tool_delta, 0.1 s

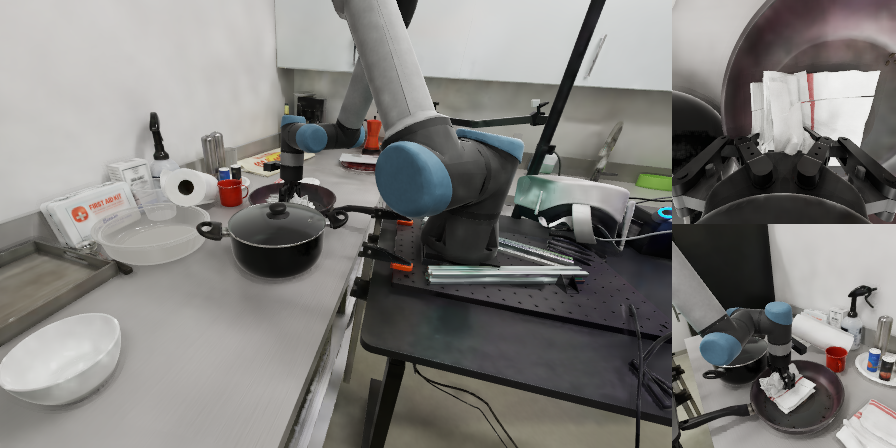R -133 407 867, -3 99 -14, 23 14 96, 53. Camera 444, 3 46 89, 100 -6 0

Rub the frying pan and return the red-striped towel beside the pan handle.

R500495499500500500460
